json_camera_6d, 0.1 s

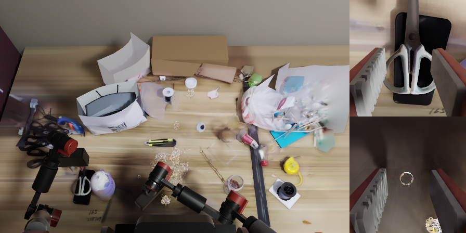R -108 363 1280, -9 39 91, 69 -64 34, 30. L -438 233 1281, 0 54 84, 100 -3 1, 33. Camera 1328, -1 -48 -88
{"right": {"position": [-0.108, 0.363, 1.280], "rotation": [-0.722, -0.658, 0.213, 0.686, -0.641, 0.344], "gripper": 0.030}, "left": {"position": [-0.438, 0.233, 1.281], "rotation": [-0.029, -0.840, 0.542, 1.000, -0.026, 0.014], "gripper": 0.033}}

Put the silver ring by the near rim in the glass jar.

{"right": {"position": [-0.108, 0.366, 1.288], "rotation": [-0.722, -0.656, 0.219, 0.686, -0.639, 0.349], "gripper": 0.022}, "left": {"position": [-0.438, 0.233, 1.281], "rotation": [-0.029, -0.840, 0.542, 1.000, -0.025, 0.014], "gripper": 0.034}}
